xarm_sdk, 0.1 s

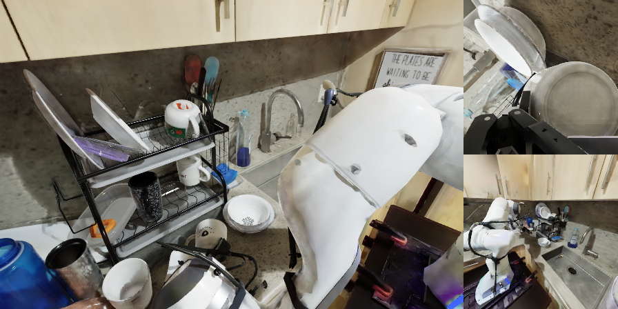R 520 353 99, 45 -76 -46, 43 64 -64, 80. Camera 221 601 633, 57 -64 -52, -76 -65 -2
arm.set_servo_cartesian([519.7, 353.1, 99.4, -126.1, 38.1, -173.3])
arm.set_gripper_position(779)

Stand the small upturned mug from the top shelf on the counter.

arm.set_servo_cartesian([520.5, 352.7, 85.7, -127.0, 38.1, -173.9])
arm.set_gripper_position(388)
